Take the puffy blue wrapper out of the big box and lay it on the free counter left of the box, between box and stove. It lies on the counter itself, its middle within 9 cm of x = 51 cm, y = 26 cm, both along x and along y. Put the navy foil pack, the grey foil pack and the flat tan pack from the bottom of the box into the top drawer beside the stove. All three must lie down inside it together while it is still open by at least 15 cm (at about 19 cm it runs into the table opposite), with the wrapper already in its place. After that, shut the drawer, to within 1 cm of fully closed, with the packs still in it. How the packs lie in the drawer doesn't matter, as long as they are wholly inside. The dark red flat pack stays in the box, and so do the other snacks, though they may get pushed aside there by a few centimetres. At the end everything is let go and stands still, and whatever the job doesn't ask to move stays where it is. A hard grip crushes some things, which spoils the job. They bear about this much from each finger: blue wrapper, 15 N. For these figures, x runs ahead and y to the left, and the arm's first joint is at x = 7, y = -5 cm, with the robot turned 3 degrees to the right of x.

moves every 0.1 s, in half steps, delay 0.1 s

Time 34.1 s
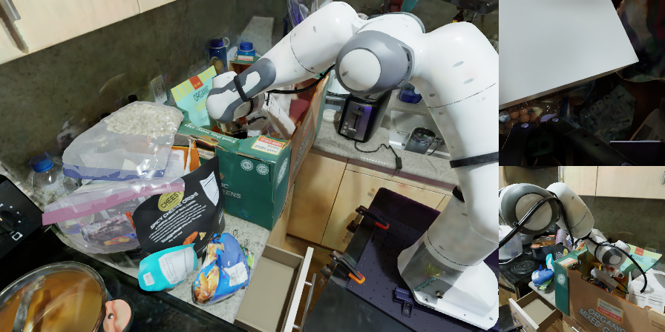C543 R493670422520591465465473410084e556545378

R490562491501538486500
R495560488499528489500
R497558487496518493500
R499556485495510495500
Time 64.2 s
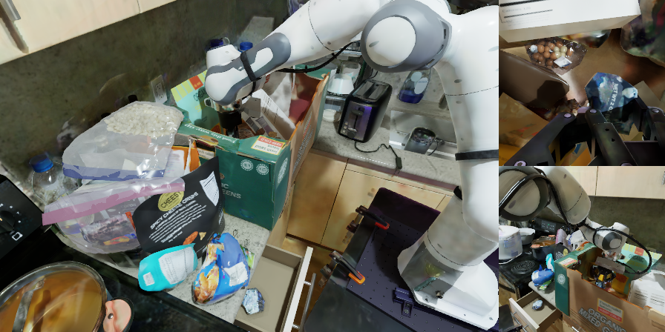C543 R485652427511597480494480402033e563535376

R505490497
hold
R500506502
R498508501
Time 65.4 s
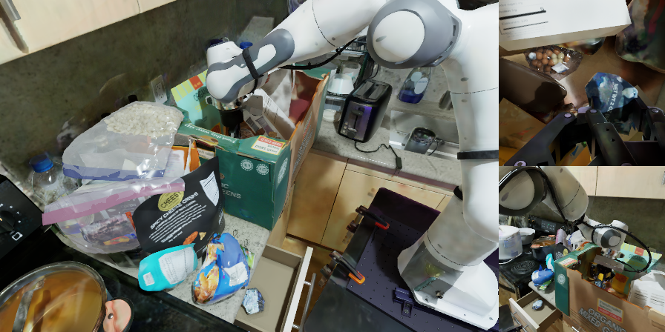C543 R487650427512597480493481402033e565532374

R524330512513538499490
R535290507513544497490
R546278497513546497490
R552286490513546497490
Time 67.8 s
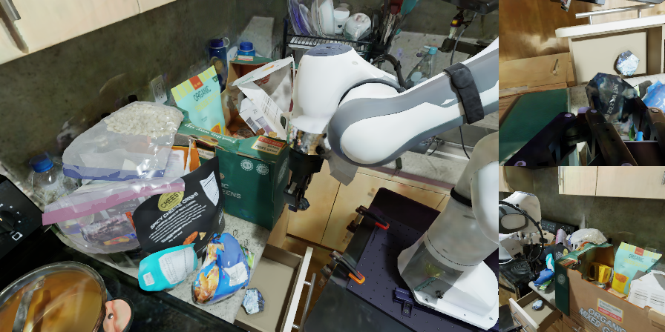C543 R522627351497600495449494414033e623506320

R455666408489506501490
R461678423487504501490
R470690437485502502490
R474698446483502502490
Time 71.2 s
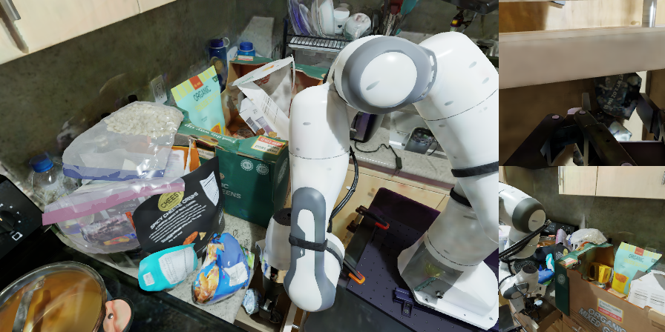C543 R510706324490597478456476413050e546543358

R536292548514514495500
R546278548513512489500
R550272549514512487500
R555272553515512487500
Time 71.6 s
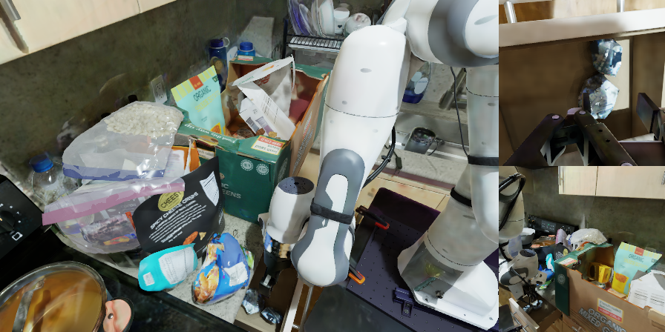C543 R509681330489598483452480415050e565521349

R559276554515512487500
R565288563515512489500
R569300571515512491500
R574318590512512493510
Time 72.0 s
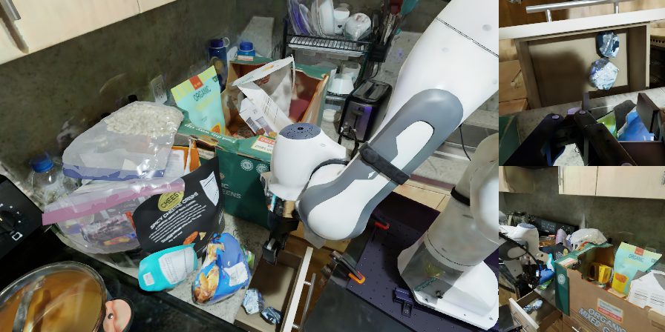C543 R513652338494599489450487415050e597506331

R579334606512512493510
R583350622510510492514
R582360627508508492507
R578364628506506493513
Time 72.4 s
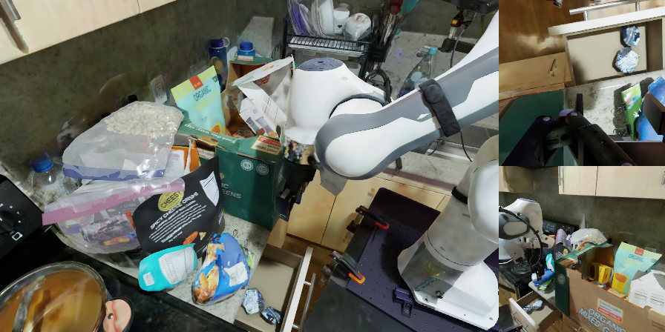C543 R521628355497600495445494417064e620506317

R574364627504504493508
R568366626502504492513
R562368624502504492508
R531384623500508492510
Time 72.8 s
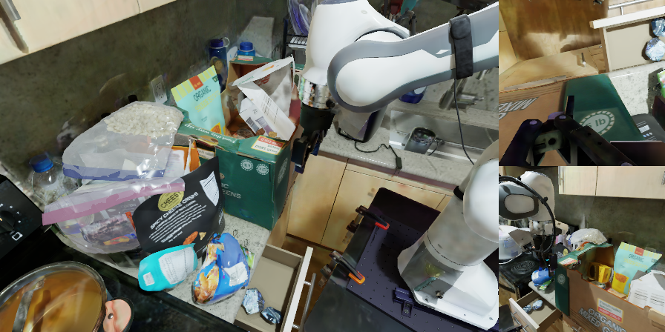C543 R532610377499600499442498418080e627508312

R503400620496512491505
R452432618493518488500
R411460620489522487500
R372484625485528484500
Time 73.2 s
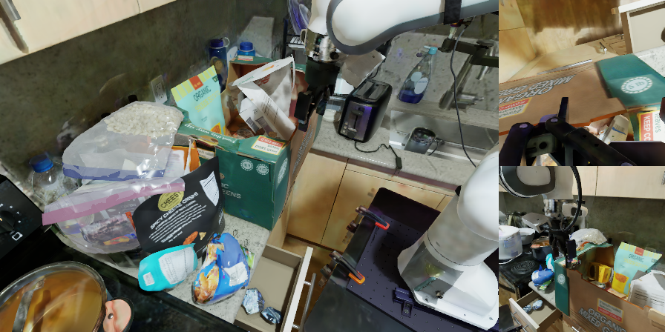C543 R533595396499600502437501422087e621507317

R351498628482532483500
R341508628482536483500
R339514625483540485500
R354534614489548487500
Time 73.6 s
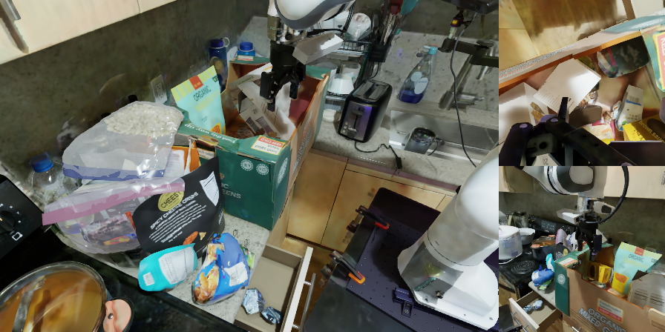C543 R515595415503600497427500432087e603505338

R369552604493556488500
R392582587497568489500
R408604572500576492500
R421626561506582493500
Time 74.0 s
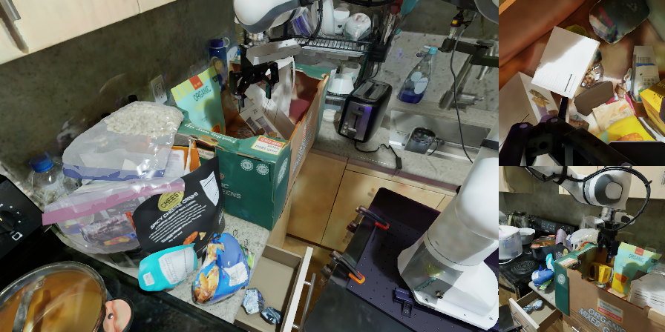C543 R499605431506600493411502454087e586513359

R428640558511588497500
R434648550513594499500
R436648542514598501500
R438644534511604505500
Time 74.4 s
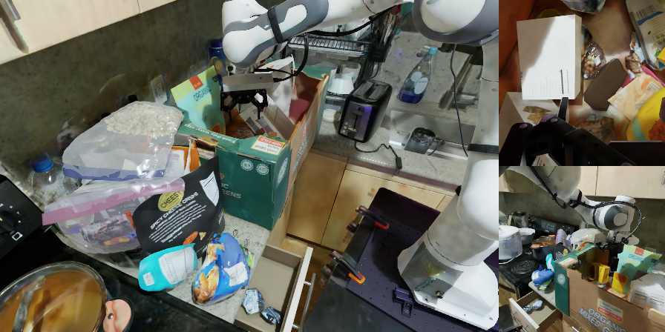C543 R492628441504600496400504496087e575522370

R438642528510610509500
R436640525509612513500
R435640521509614515500
R448596510505582512500
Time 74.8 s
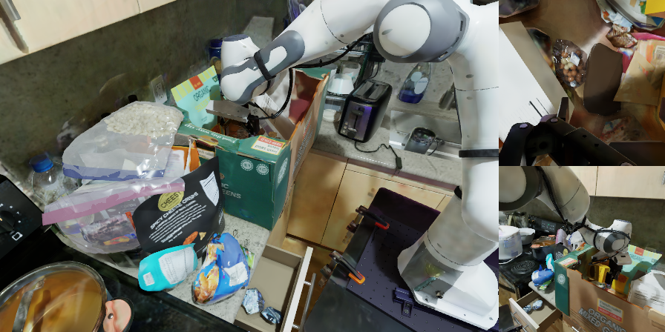C543 R486648446500600501409500541087e568530375

R458550502502552507500
R466508498499528506500
R472484497499516506500
R477480494499510504500
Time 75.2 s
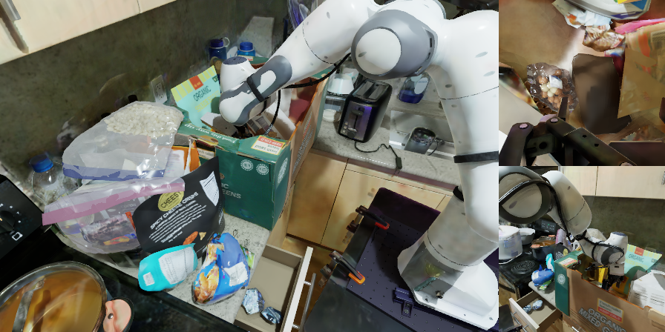C543 R482663448497600504426495567087e561538377

R480484491497508503500
R484488488498506501500
R491492487
R500496492
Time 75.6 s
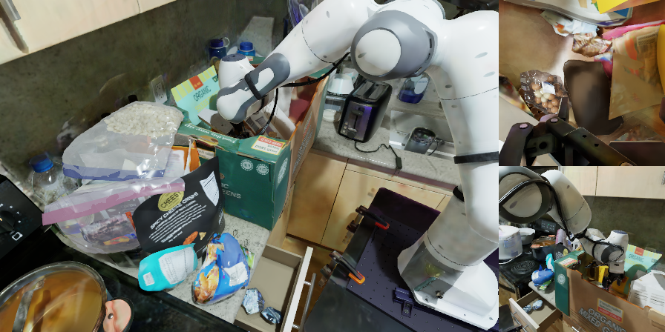C543 R479661448495600504429493570087e561538376

R505498495
R507498498
R507498498
R504498499
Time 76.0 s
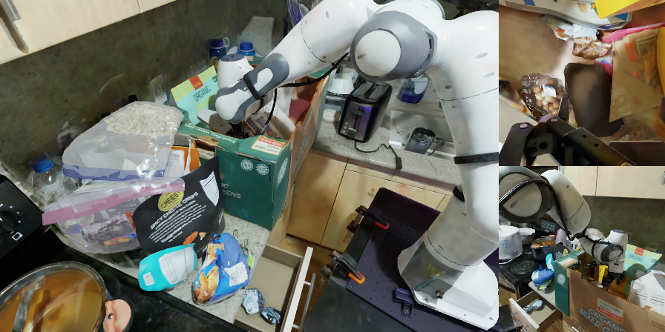C543 R479661448496600504429494571087e561538376

hold
hold
hold
R500530508491500494500
R498562516483502485500
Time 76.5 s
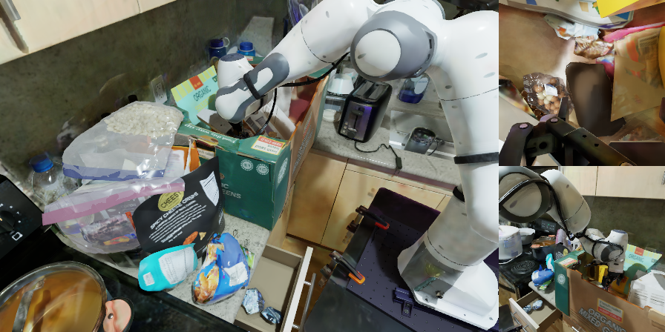C543 R480661447496600503429495571087e560538376

R493582521483502485500
R485594529486502488500
R479594528491500494500
R478584523
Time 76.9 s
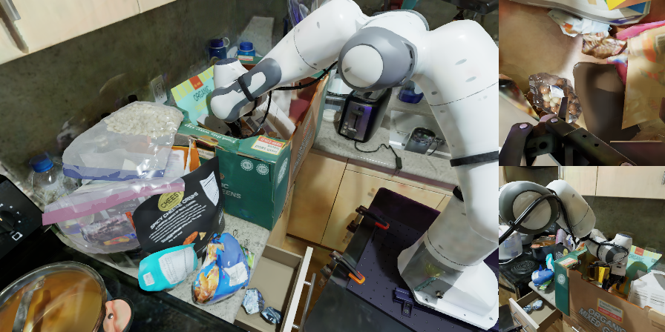C543 R481668448504600495431506572087e558545379

R481564520
R481548518
R489532510
R498524501500500502500
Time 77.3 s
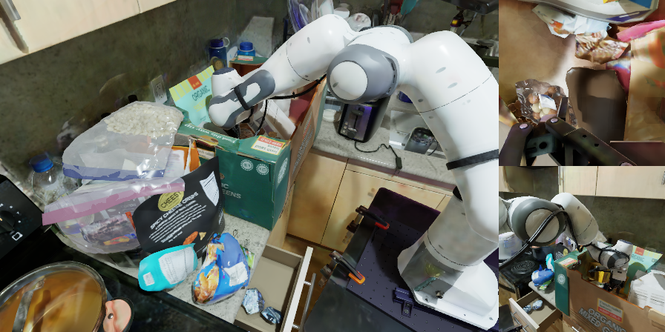C543 R481675449506600494431509572087e555551382

R511522490498500500490
R521518481497500497490
R532516471495500495488
R543518459494500492495
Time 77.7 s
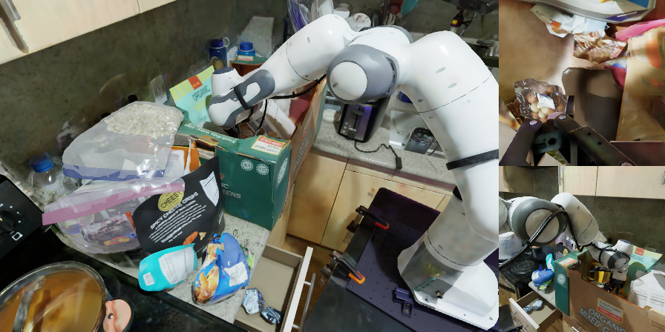C543 R481675449506600494431509572076e555551382

R554516449492500490490
R562516441490498489494
R565514438491498487491
R569516437489498487500
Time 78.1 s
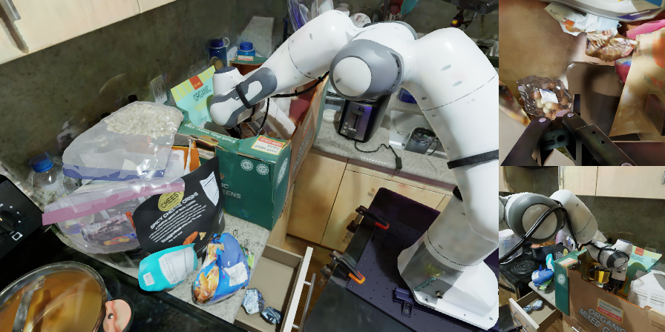C543 R483673447507599493431510572065e556549381

R561518443491498487500
R551520453492498490500
R537518466496498493500
R521508482
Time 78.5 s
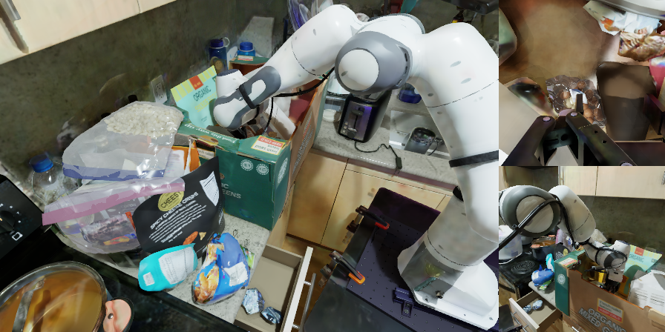C543 R489674441512599488432517571061e557546380

R499488506
R480474522
R465470541503496503509
R454476554505494505509
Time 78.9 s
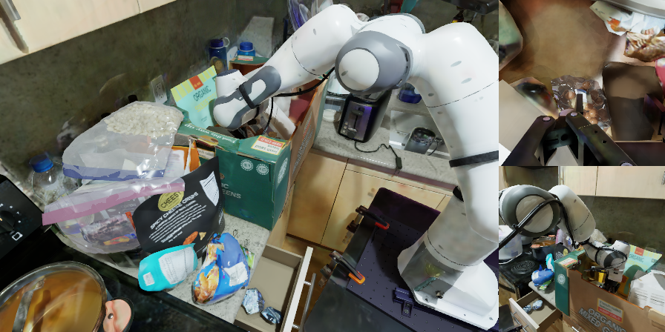C543 R489673441513598488432518571063e557546380

R449496564506488510523
R449516572507484512517
R463528557504486509514
R475532541502490507500
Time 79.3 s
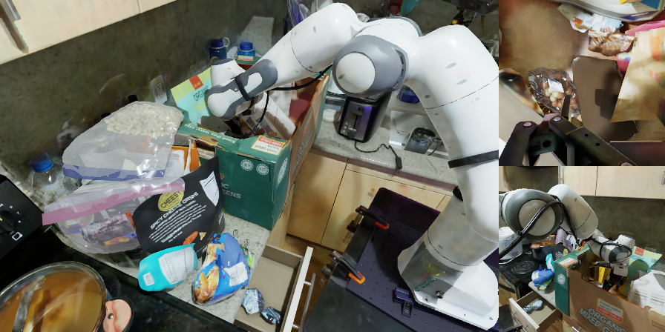C543 R483668448509599491429513569085e556548381

R483528527501492504500
R485524519501494504500
R486520515
R486520513
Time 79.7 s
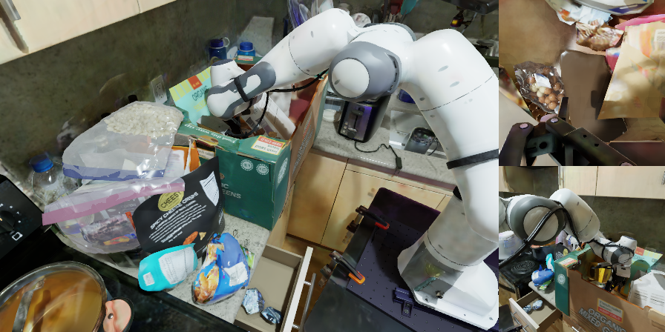C543 R482669451508599492427512568087e556550382

R489518512
R489516510
R488514507
R489510503
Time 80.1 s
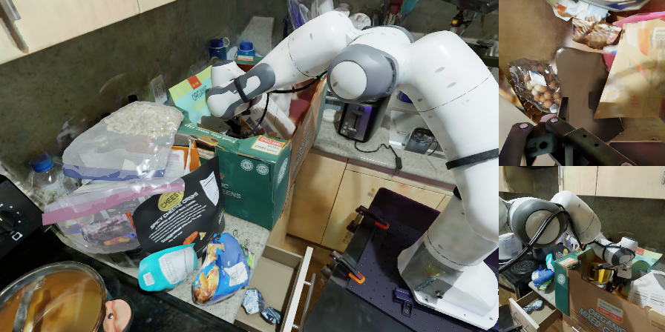C543 R482670452508599492426511566087e556552383

R489508501
R489508501
R489508501
R489508501
R489508501
R489508501
R489508501
R489508501
R489508501
R490508500
R483520494501508502500
R477532486503516503500
R477542486503516503500
R476550488505512503500
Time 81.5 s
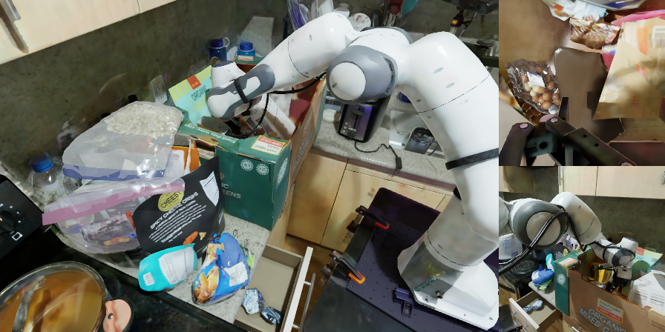C543 R482672452508599491428512568087e555553383

R476550490505508505500
R475546492505506505500
R481534487503504503500
R488520483
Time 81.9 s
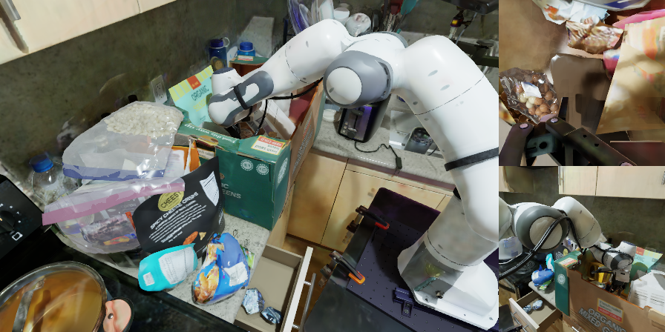C543 R482677451508599491429512570087e555555384

R499514471500504500489
R510510459499504498489
R523508448497504495486
R539508433494504490494
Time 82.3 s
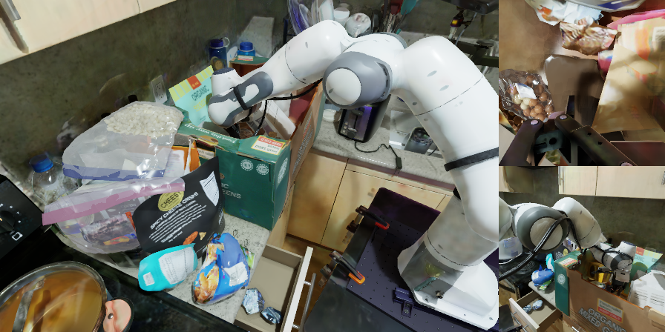C543 R481676452507599492429510570075e555555384

R550504424493504488489
R560504414491504485493
R559504420491504485495
R555506427491504485500
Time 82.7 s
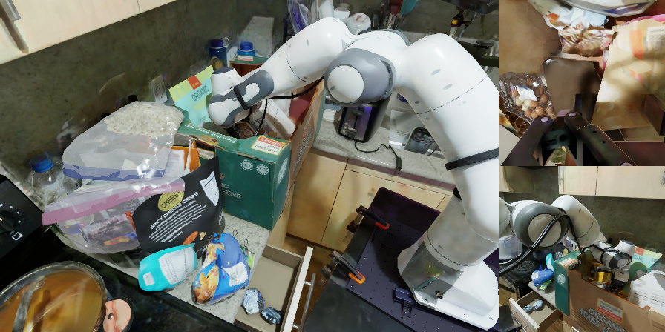C543 R481675450507599492430511570063e555554383

R547500442493504488500
R538492456493504488500
R523480473493504488500
R509468488494504490500
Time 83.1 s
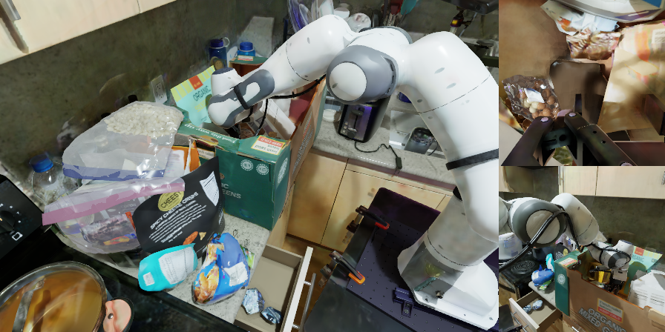C543 R482675448509599491429512570063e555552382

R495474511499496498524
R479484536504490507524
R484494531504490507520
R492502523503492505511
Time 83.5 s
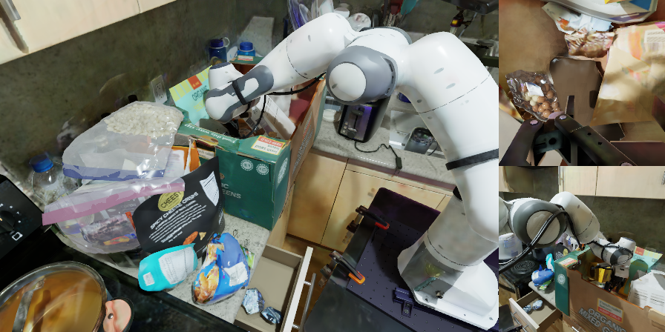C543 R481672449509599490428513568081e555552382

R492498517503496505500
R489496512
R492496508
R492496508
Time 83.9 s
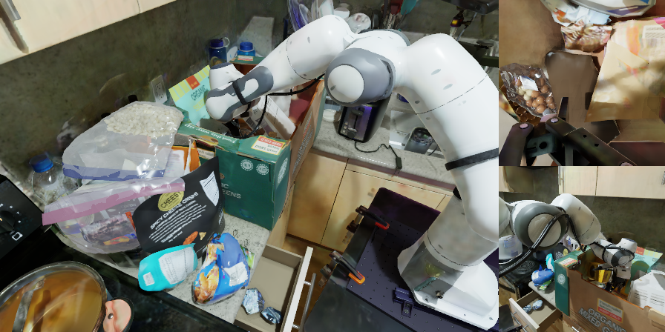C543 R481672451509599491426513566087e555553383

R492496508
R494496509
R494496507
R494496507
R495496505
R498494501
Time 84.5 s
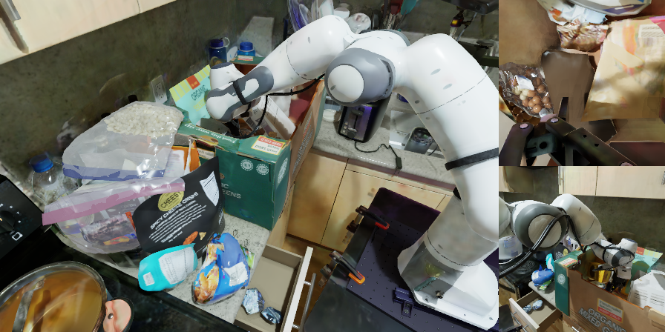C543 R480672451507599491426511566087e555554383

R498494500
R498494500
R498494500
R500494500
R500494500
R500494498
R500494498
R500496498
R500496498
R498502501502508500500
R494510507502514500500
R492516508504520501500
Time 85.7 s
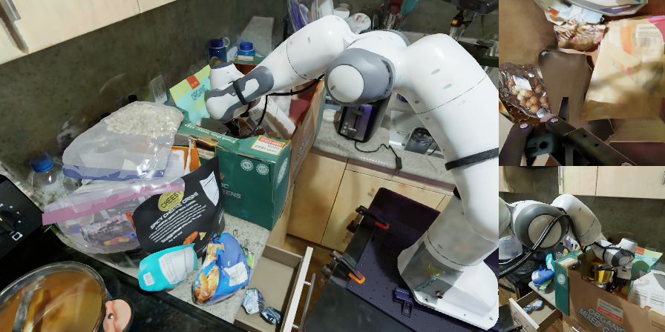C543 R480672452507599492426511566087e555554383

R491524512504522501500
R491534512504518501500
R492542515504514501500
R494550515504510501500
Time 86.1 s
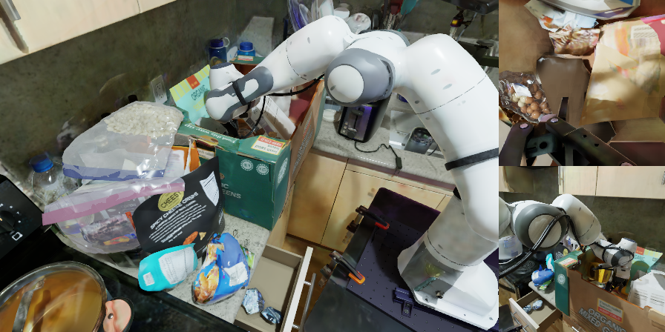C543 R479672451507599492430510571087e555554383

R494558515504510501500
R494566515502508500500
R494574515502508500500
R494574515502508500500
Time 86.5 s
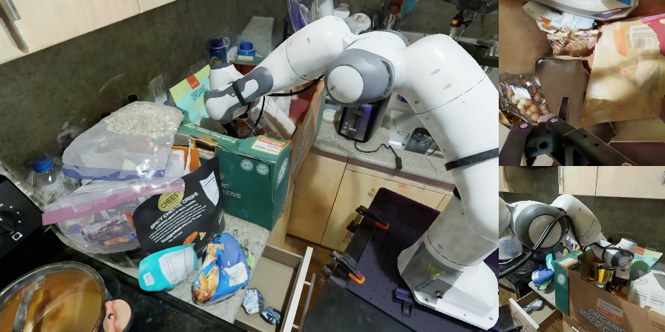C543 R479673452506599492431510572087e555554383

R494570515502508500500
R493564513502506500500
R493558511
R494554509
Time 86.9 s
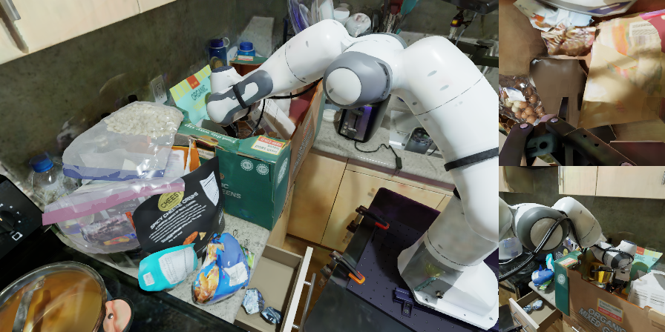C543 R479675452506600493432510572087e555555384

R494552509
R494552509
R494552509
R494552509
R494552509
R494552509
R494552509
R494552509
R494552509
R500500500500500500500
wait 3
R507498489
R515496479
R516504477500498500500
R519512474
R519522474
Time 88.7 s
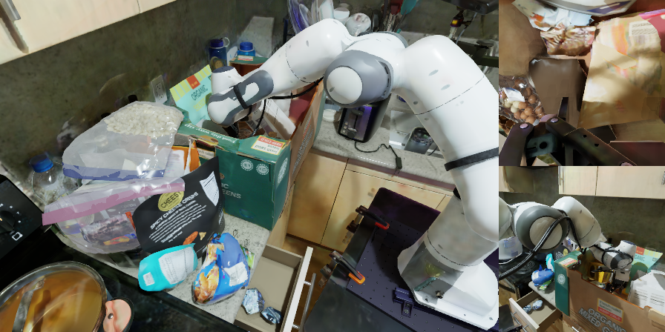C543 R479675452505600494432508572087e555555384

R519532474
R522532470495498495500
R526534469493498494500
R537528458492498490491
